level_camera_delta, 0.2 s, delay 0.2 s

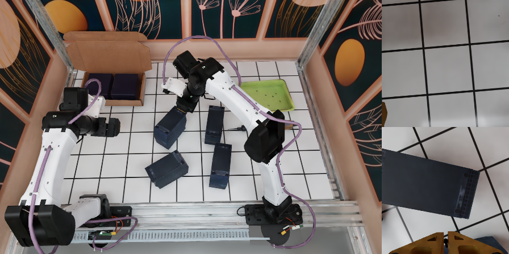R -31 753 516, -33 93 13, 36 0 93, 2. L -314 752 430, 3 89 46, 100 0 -7, 91. Camera 939, 0 87 49, 100 0 0

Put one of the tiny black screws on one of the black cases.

R463510490499512502498 L500500500500500500501
